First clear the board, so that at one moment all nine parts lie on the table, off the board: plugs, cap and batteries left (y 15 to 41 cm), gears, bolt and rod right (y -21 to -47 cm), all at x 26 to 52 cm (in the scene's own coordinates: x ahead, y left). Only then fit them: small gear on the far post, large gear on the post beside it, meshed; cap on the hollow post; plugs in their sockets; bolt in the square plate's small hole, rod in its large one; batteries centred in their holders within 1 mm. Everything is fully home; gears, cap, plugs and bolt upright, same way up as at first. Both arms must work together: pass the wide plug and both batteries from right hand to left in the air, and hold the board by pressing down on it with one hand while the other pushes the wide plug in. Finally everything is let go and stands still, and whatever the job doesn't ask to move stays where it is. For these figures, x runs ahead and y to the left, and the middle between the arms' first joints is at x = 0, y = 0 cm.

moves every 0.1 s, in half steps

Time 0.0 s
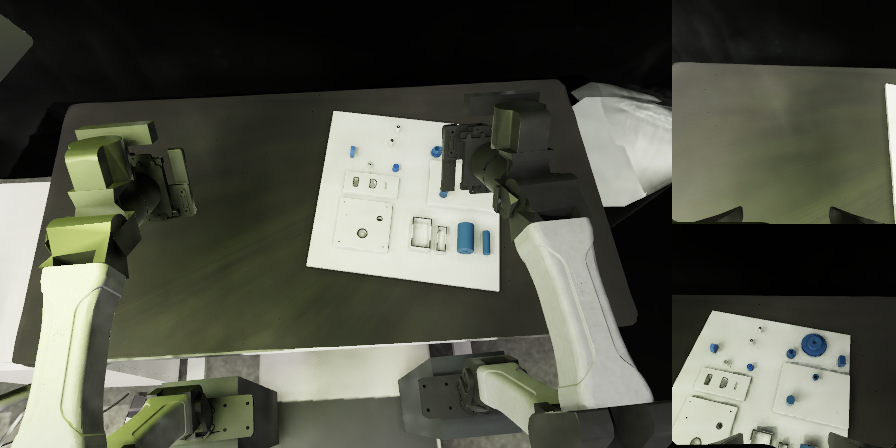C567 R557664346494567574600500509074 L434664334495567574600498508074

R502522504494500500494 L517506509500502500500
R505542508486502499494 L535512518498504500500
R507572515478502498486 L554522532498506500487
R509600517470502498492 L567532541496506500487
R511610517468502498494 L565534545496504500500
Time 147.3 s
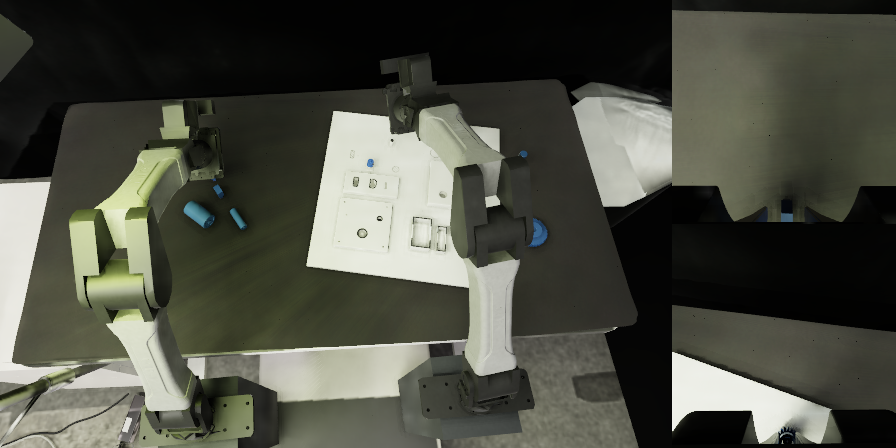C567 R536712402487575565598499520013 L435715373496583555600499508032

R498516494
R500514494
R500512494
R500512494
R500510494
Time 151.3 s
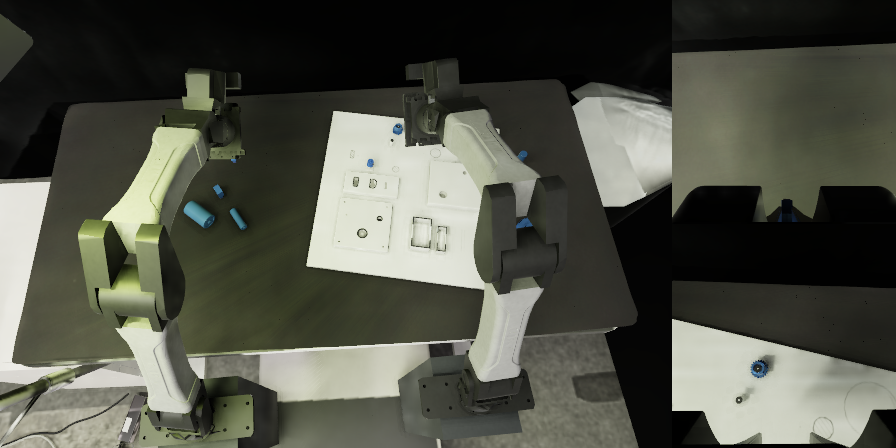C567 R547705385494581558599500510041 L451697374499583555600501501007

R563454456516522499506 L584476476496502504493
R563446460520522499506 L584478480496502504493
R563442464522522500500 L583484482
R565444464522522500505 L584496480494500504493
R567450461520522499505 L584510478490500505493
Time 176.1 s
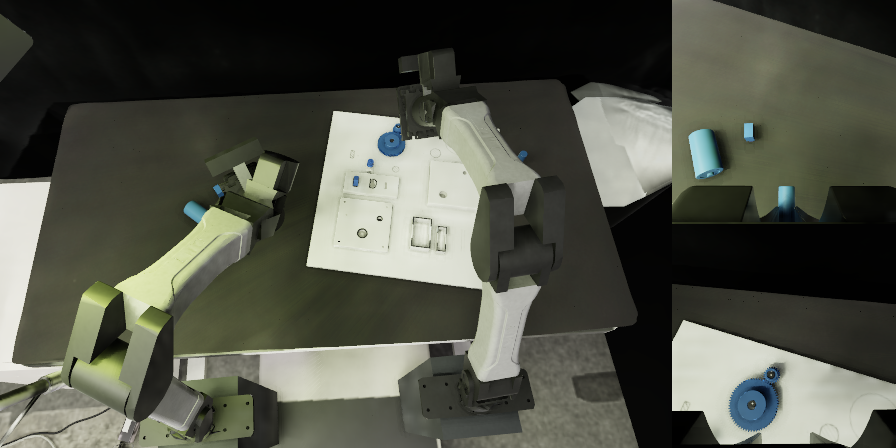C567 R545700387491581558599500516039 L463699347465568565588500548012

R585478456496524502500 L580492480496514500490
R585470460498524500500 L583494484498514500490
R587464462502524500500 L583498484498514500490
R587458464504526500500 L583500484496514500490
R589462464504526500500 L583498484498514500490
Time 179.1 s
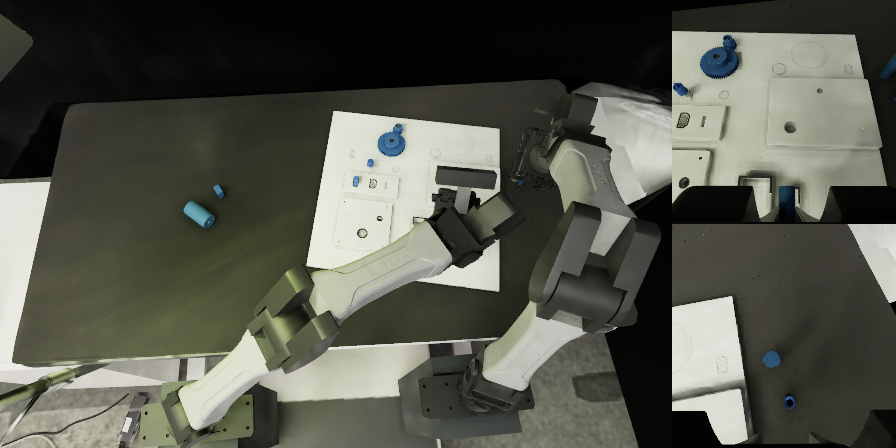C567 R599707363516587546595499469040 L554702336509571570599499489012

R511496513 L511540489
R513496513 L509544489
R513498513 L509548487
R513498513 L509546489
R513496513 L511540489
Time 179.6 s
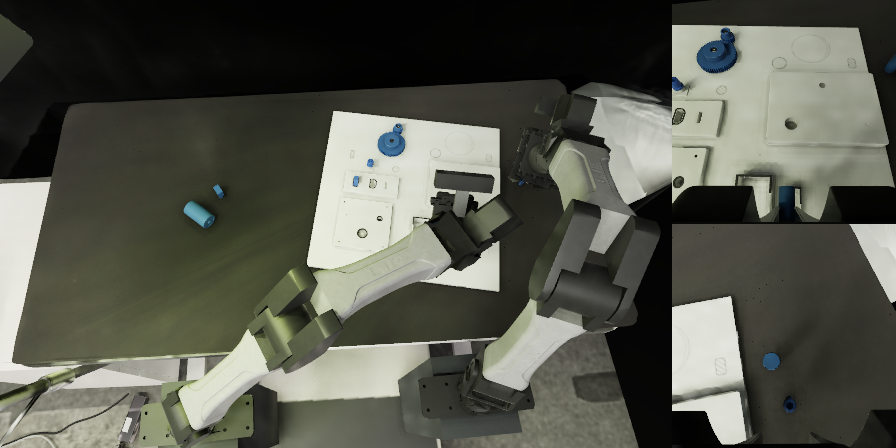C567 R599708363516588546595499469040 L554705336508572569599499489012

R511494511 L511532489
R511492511 L511528489
R511492511 L509526489
R511492511 L509526489
R511492509 L507524488
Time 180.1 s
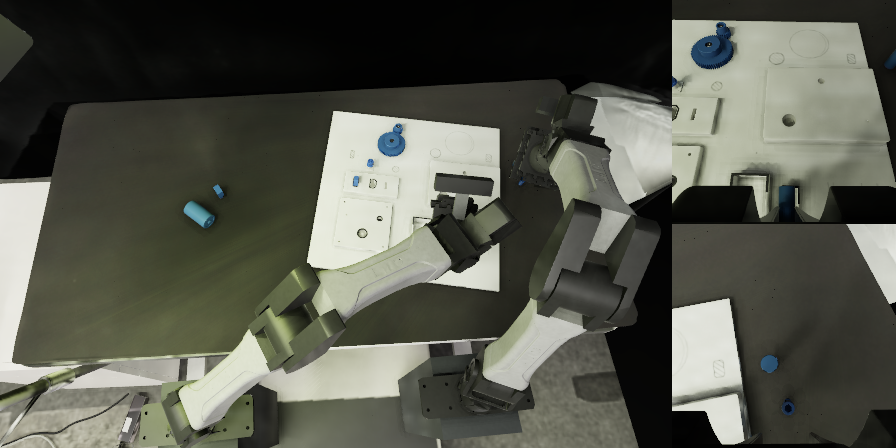C567 R600708364516587546595499468040 L555708336509572569599499488012

R507492509 L507516492
R503492508 L502506496
R501492508
R502494506 L500496502
R500496504 L498494502
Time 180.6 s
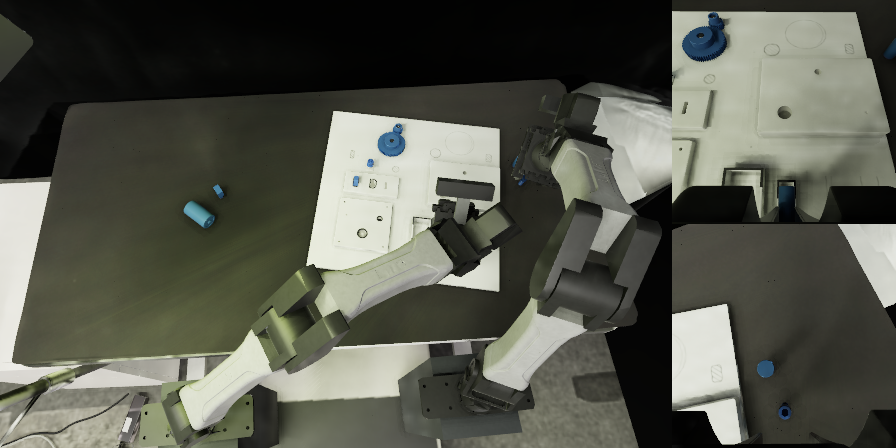C567 R601707365517587547595499468040 L556710335510573568599499487012

L498494502
L498494502
L498496502
L498496502
L498496502
L498496502
L498496502
L500494502
L500494502
L500494502
L500494502
L500494502
L500494500
L500494500
L500496500
R502504502 L500500502
R502510506 L502506502500500502490
R503514508 L502510502
R503518512 L502512502
R505518512 L502512502
R505516514 L502514504
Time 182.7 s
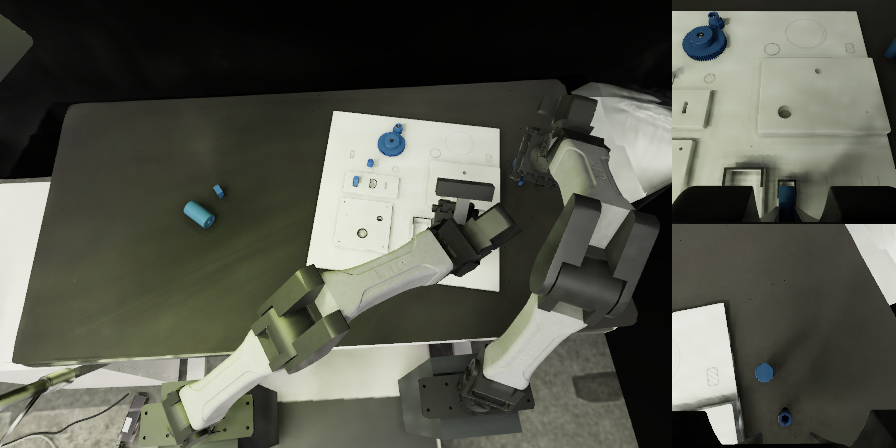C567 R601710365516587546595499468040 L556710335509573568599499487012

R505514514 L502516506502498502490
R503512516 L501518510504498502490
R503512516 L503520510
R503512516 L503522510
R503512514 L501524508506498502490
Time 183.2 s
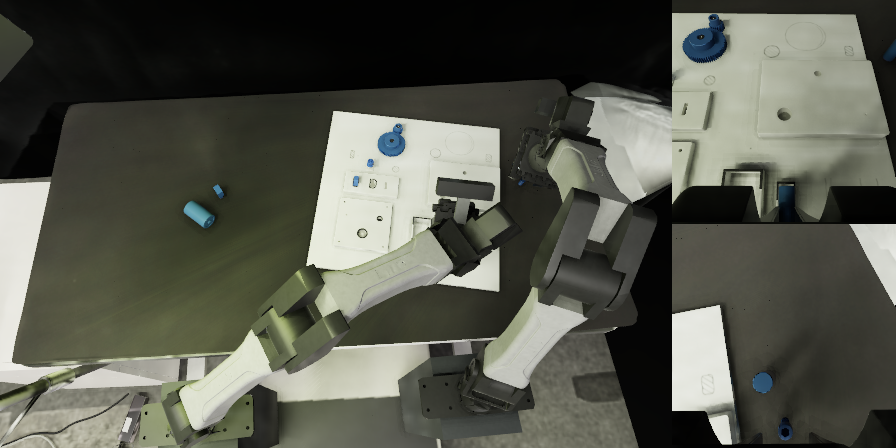C567 R602713367516587547595499468040 L556710335510572569599499487012

R503512512502498498500 L502524506510500501490
R503510512 L500526506512500501490
R501508510 L496524502512502501490
R501506508 L502502502510502499490
R502504506 L500498504506500498490
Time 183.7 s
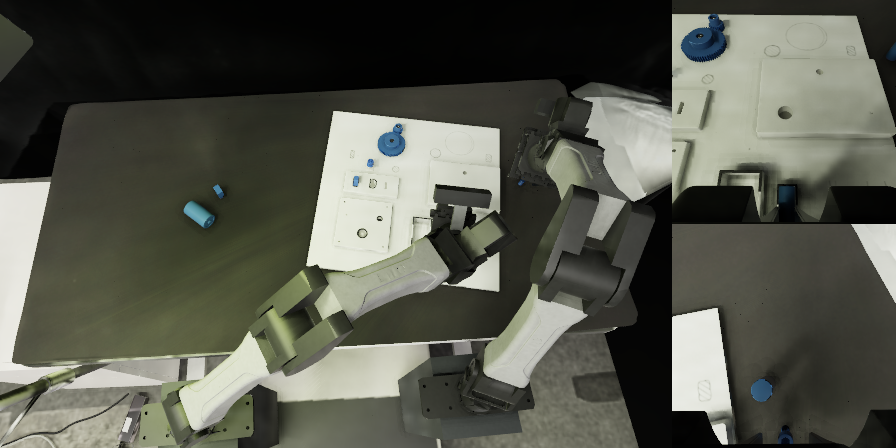C567 R602714368517587547595499468040 L556713335510569572599499487012

R500504506
R500504504
R500502504
R500502504
hold
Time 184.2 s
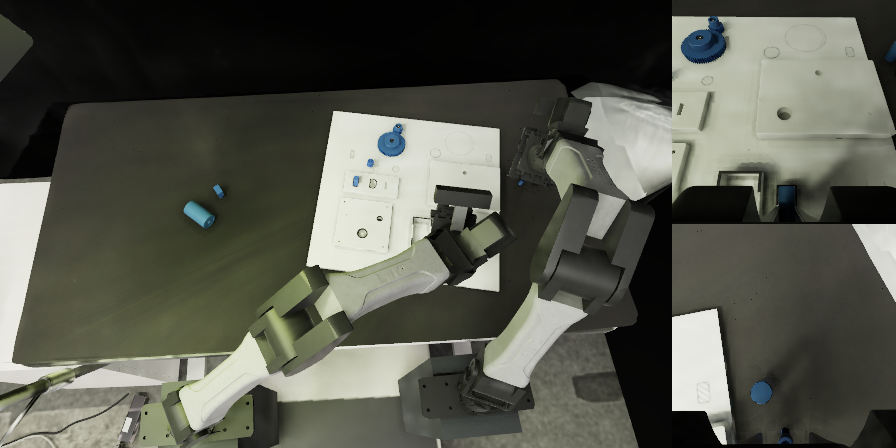C567 R602714369517586547595499468040 L556713336510568573599499487012

hold
hold
hold
hold
R498500500500500500460 L500500500500500500514
R498500500500500500460 L500500500500500500512
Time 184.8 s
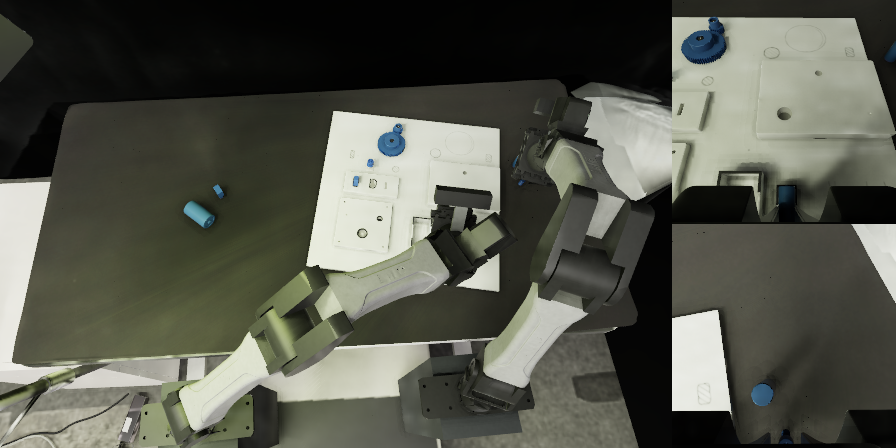C567 R602714369517586548595499468018 L556713336510567573599499487019

R500500500500500500474 L500500500500500500512
R500500498500500500491
R500500498500500500491
R500500498500500500491
hold
L502478498
L502456496
R500486498 L492428499
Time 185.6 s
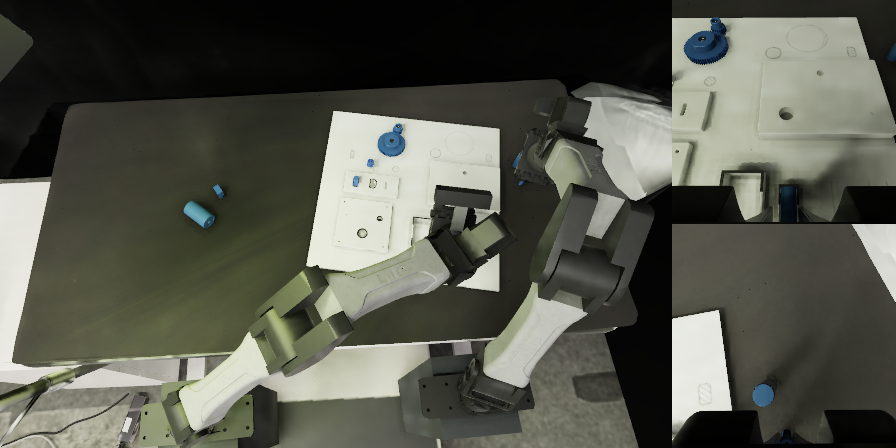C567 R602714369517586548595499468009 L555712336509568573599500487023

R502470498 L484404505498496498500
R502460498 L478398504
R500436498 L452418503498488498507
R497418492 L423446505496480498507
R495404488 L404476503494474500505
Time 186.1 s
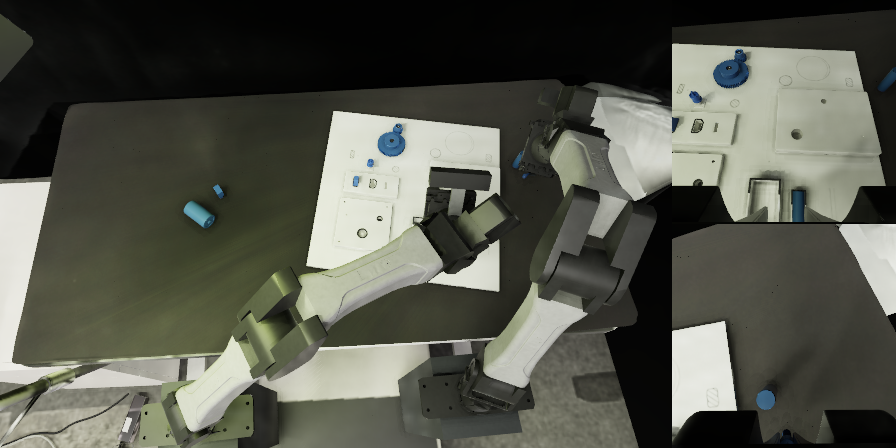C567 R603708371517586548595499469009 L550697336508567574600497492031

R475402480498494500491 L393498504492472503505
R454408473496490500491 L395506505492472503505
R438420464492484501491 L400506503494472502500
R423444458490480501491 L404498501496472498505
R417462454488478501491 L406492503498472496505
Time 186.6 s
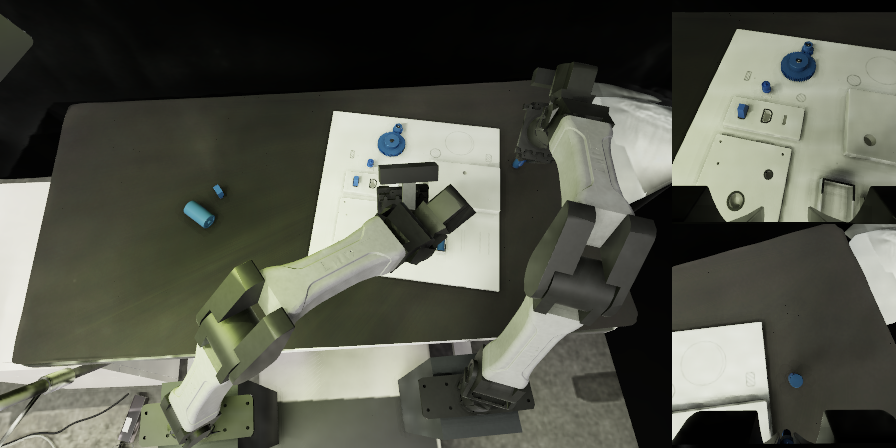C567 R595696370514586549597498475009 L531699337495570571600500507037

R413472452488476501491 L407488505498472496500
R411482448488476501491 L409490508498472496505
R412488446488476501491 L407492507498472496505
R414492446486476499491 L406498503496472498500
R415490448488476499491 L406500501496472498505
